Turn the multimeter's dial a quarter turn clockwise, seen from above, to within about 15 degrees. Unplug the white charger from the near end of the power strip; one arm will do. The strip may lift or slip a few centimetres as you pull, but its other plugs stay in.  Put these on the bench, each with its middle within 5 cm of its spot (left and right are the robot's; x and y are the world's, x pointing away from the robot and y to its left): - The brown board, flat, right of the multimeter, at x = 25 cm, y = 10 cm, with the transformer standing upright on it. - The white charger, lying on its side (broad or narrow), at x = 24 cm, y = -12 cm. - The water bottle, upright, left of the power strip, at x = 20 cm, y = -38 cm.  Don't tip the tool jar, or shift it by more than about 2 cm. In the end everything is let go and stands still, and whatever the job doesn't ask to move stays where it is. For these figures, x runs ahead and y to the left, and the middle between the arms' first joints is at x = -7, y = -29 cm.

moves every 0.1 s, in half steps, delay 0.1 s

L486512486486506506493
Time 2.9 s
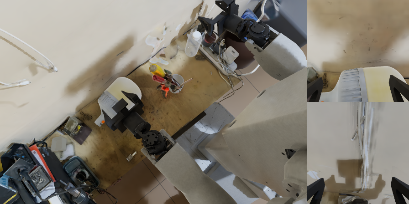C579 R549698375436536568572500569089e655687256 L462697287434536566571502570089e576686176

L474524475470512510493
L464528462463516515489
L461530459462518516493
L467530462463518515489
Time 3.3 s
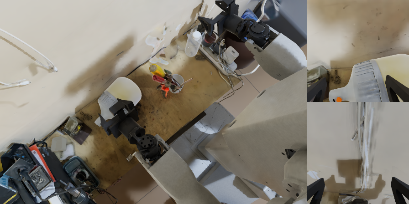C579 R549698375436536568572500569089e655687256 L458701281436543564575519563077e567685168

L466528461463518515493
L464526457462516513490
L464528454461514512494
L463528452459512508490
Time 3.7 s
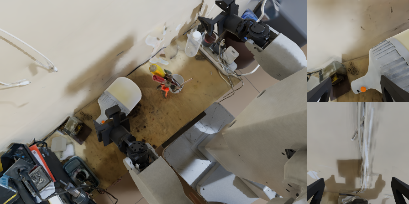C579 R549698375436536568572500569089e655687256 L451706273438553558579540547064e552681156

L464526451459512505493
L464522448458508503489
L464522445459506502493
L464522442458502498489
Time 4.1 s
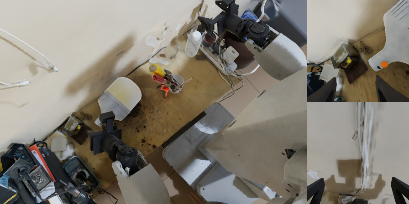C579 R549698375436536568572500569089e655687256 L444711262440566545580553529051e536675147

L465520441458500495493e426468481
L465514444460496495491e509530537
L470514445463492495495
L482524444462482491494e592594612
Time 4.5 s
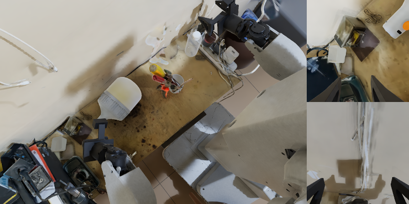C579 R549698375436536568572500569089e655687256 L438714251441577526581557513038e527671145

L491534438457476484500e589594629
L491530432455470484500e580588639
L489526425452464484500e563578639
L499528424452460481500e547568635
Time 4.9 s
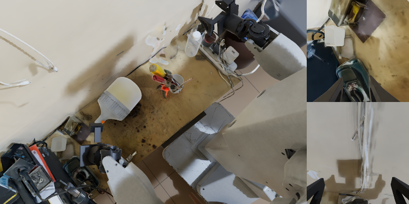C579 R549698375436536568572500569089e655687256 L435718242444582506583556508034e537682158

L506530425453458477500e530556624
L503528428454456475500e507546616
L499524435459458474500e493540613
L497516460471468481500e501534602
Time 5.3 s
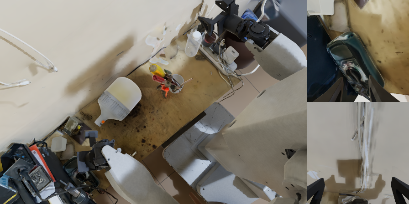C579 R549698375436536568572500569089e655687256 L435722230454585476586550511034e541689173

L493514476480474480500e506532617
L494514492488482480500
L497514500493486482500
L500508508496490490500e531516631
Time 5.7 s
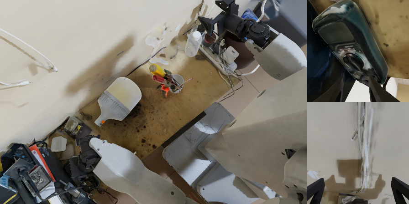C579 R549698375436536568572500569089e655687256 L433724222470585456589541518034e543695193

L503510514498492490500e518508610
L500510514497492489500
L494508506494492489500
L489502500494492492500e488496578
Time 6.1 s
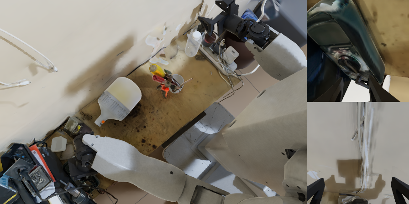C579 R549698375436536568572500569089e655687256 L433726221479584451591535522034e546696212

L492504500496492490500e490494577
L497506514500494492500
L499504518
L499500513
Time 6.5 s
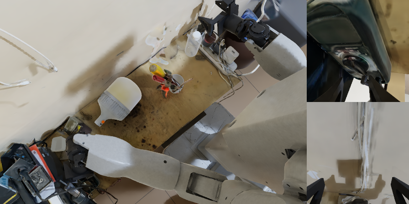C579 R549698375436536568572500569089e655687256 L431727219486583447592532525034e544696223

L500498506
L501498504
L501500504
L501500504
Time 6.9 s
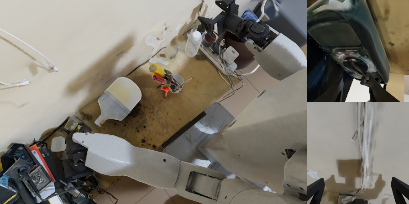C579 R549698375436536568572500569089e655687256 L431727220486584447592531525034e543696224

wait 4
L503506500500500494500
L506510503503500489500
L504514507503500491495
L499514513503500497495
L499510507500500500493
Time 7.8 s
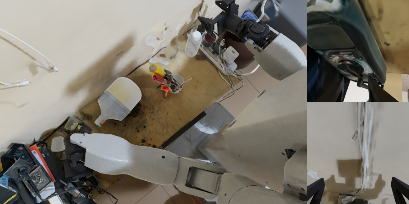C579 R549698375436536568572500569089e655687256 L432728220491585448593526526031e543695228

L499508501500500500495e497502483
L497506500501500501492e497504480
L500508500500500500494
L499508496500502500492
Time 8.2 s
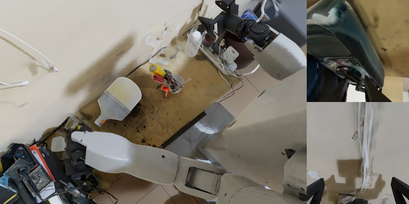C579 R549698375436536568572500569089e655687256 L432729221490585448593526525021e543695228

L500508497497502500494
L501506499500502500495
L501506499500502500495e498502484
L500506500500500500495e497502486
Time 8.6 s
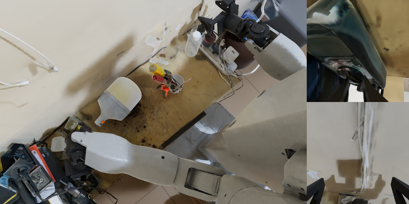C579 R549698375436536568572500569089e655687256 L432730220489584447593527524018e543695227

L503508500501500499506
L501506501
L500504500
L500504500
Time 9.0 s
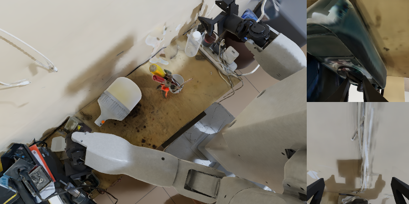C579 R549698375436536568572500569089e655687256 L432730220489584447593527524018e543695225

L501504501
L501504501
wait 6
L501506499497506497500
L501510499496510496500
L501510499491516492500
L501508496490520490500
L501508496489524489500
L501508496486524489500e498504459
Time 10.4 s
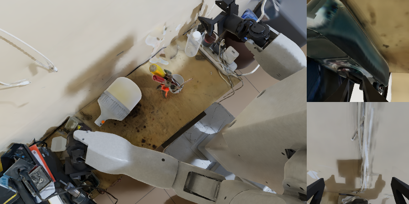C579 R549698375436536568572500569089e655687256 L432729220487582444596523512018e542696222

L501508496486526489500e495504456
L503510497484526487500
L501510496486526486500
L503510497484526487500
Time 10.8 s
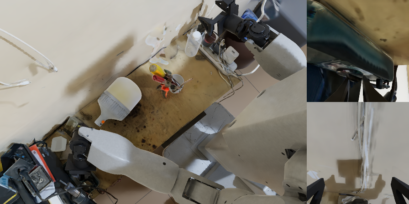C579 R549698375436536568572500569089e655687256 L431729219483577438598517493018e542696215

L503510497486526486500
L503510497487526485500
L501510499488524480514
L500508500488522478500
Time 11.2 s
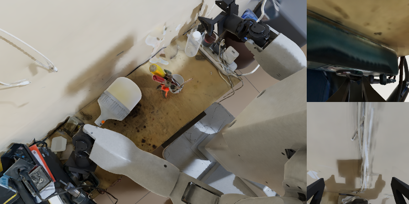C579 R549698375436536568572500569089e655687256 L431729219478572434597506475018e541696211

L500506500487520479495
L497508503488518483492
L497510503491518483492
L503510500494520483492
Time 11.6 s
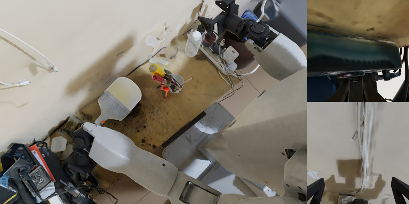C579 R549698375436536568572500569089e655687256 L430729219478568430592491463017e540696211

L503510500496524484495
L500510500496528487494
L501510499496530490495e506498450
L503510500497530492495e509498445
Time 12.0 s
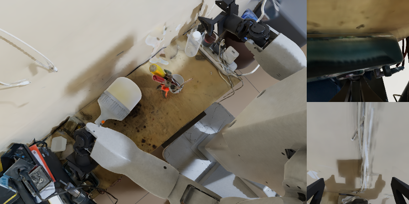C579 R549698375436536568572500569089e655687256 L429729219473567431584481449009e540696207

L503510500497528492495
L504508501497526492495
L506508500498516493495
L506508500499506496506
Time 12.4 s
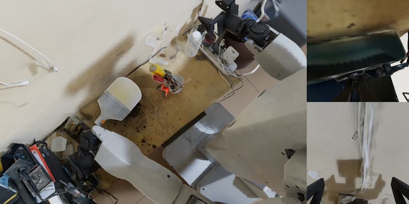C579 R549698375436536568572500569089e655687256 L429729219464567435574477436007e541696199

L507508501
L506508503
L506508503
L506508503
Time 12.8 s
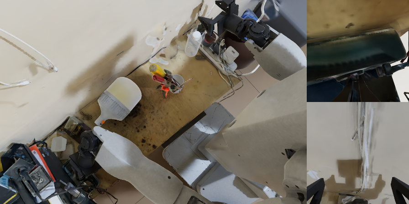C579 R549698375436536568572500569089e655687256 L429729219464567435573477436007e541696198

L506508503
L507508501
L507508501
L507508501
L507508501
L506508503
L506508503
L504504501500502497514
L500498500500502497508
L504488510501502499507
L506478523
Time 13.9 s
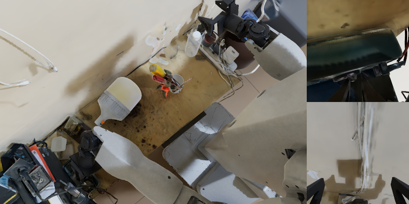C579 R549698375436536568572500569089e655687256 L430729218465567434573475436015e541696198

L506482520
L502486513
L497490503
L497488500
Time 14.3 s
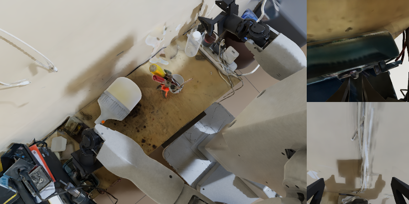C579 R549698375436536568572500569089e655687256 L431728221465568436572476435016e542696199

L497490500
L497490500
L499492501
L500494500
L499496501
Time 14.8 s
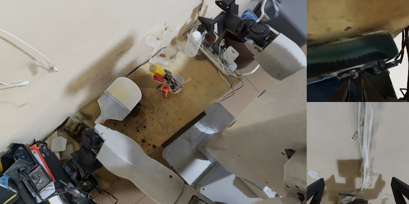C579 R549698375436536568572500569089e655687256 L431727221465568435572475435016e542696199

hold
L503488508509512506506
L506478517519522512506
L512486522527522515509
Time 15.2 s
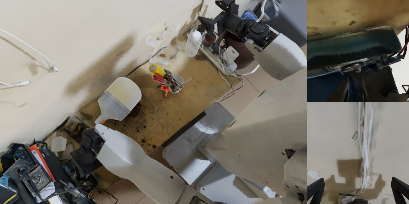C579 R549698375436536568572500569089e655687256 L430725223459569440569481430019e543696198

L516502521531516514507
L514506525536504512508
L512502525537496508505
L510504532538490507507
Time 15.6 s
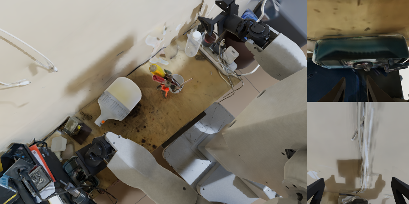C579 R549698375436536568572500569089e655687256 L432724228448576460563503423029e552695192

L506502537540488505505
L507504532537484502507
L505502532537482502505e512502522
L502502533535480501506e506502517
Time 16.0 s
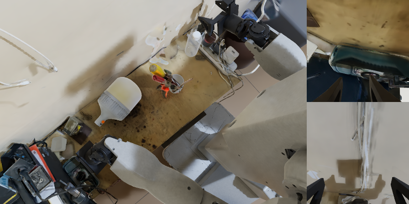C579 R549698375436536568572500569089e655687256 L434725234449583476570524432037e557695197

L500500528535480501500
L496498524534478500506
L502500530535478498500e504502516
L500502534535478498506e499500501
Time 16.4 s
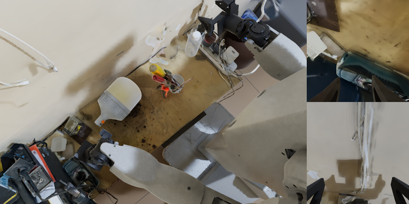C579 R549698375436536568572500569089e655687256 L434725239452587490579538451043e558696202

L495498526534480500505
L492498514533478501507
L496502518534476500506e506500503
L502504535535478498509e501500496
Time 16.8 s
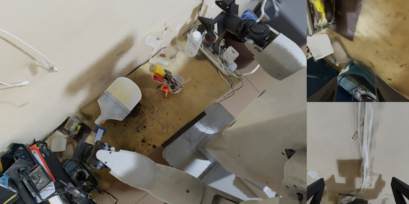C579 R549698375436536568572500569089e655687256 L433725243453588504585547474051e559696205

L496504530531480500506
L489504514530476501510
L495508526534476497507e504500504
L499508538535476495510e500500494
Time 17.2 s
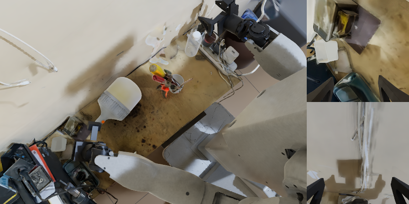C579 R549698375436536568572500569089e655687256 L432726249451586517587550499061e560696207

L492506528530478498507
L485508510527474498510
L493512521531472494507e506500511
L498510534532474493509e500500500
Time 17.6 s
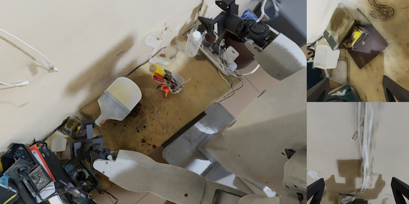C579 R549698375436536568572500569089e655687256 L430727254449581527586546524073e562696210

L492508520527476493506
L486510495523470491506
L492510506527468490500e503500520
L497508525530472487505e500500511
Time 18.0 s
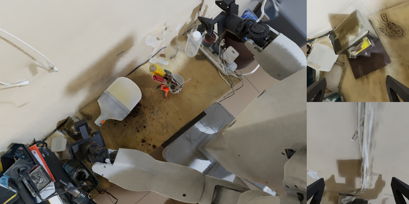C579 R549698375436536568572500569089e655687256 L428728256447578533580535548081e562695214

L495510514524474487500
L487512490520468488505
Re500500500 L496508504515480493500e500500506
Re500500500 L507504521508496494500e494504466
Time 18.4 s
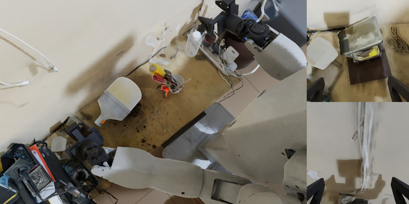C579 R549698375436536568572500569089e655687256 L426729258446576536571519567086e562695219

L500506503510492493500
Re500500500 L488510472504486496500e494502489
L494512492513480493500
Re500500500 L506506514511490491500e500500500
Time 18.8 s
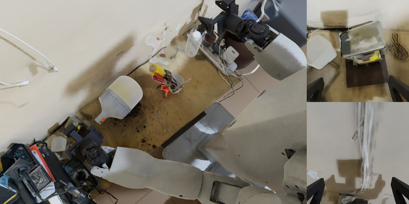C579 R549698375436536568572500569089e655687256 L426730258446575537567512573087e562695217

Re500500500 L501504504504492496500e496502482
L497506500508488494500
L496508487507488496500
L498508490503492497500
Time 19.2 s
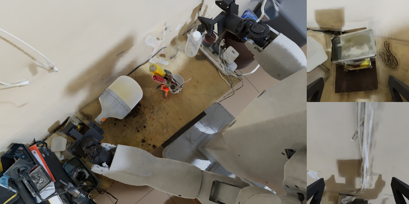C579 R549698375436536568572500569089e655687256 L426731259446574539562505578087e562695217

L504502510
L502500507
hold
hold
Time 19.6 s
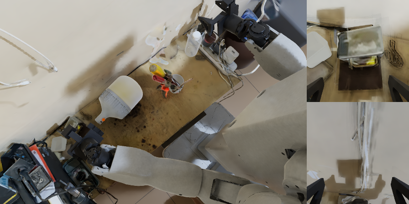C579 R549698375436536568572500569089e655687256 L426731259445575538561504579087e562695219

hold
L503512503
L501518504501498499500
L501522504
L500516506501496501500e501502484
L499514501e500502475
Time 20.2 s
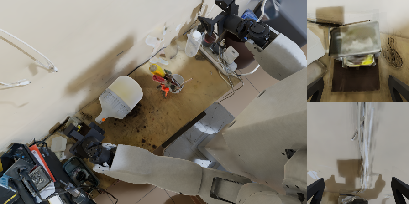C579 R549698375436536568572500569089e655687256 L426734261445575538559502580087e562695220

L503516500
L500518492499498501500
L498512493
L499506496e497502480
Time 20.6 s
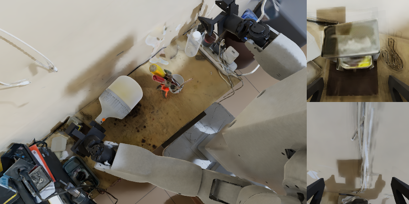C579 R549698375436536568572500569089e655687256 L426737262444574538559502581087e563695218

Le494502477
L500502494
L497502489
L498500493
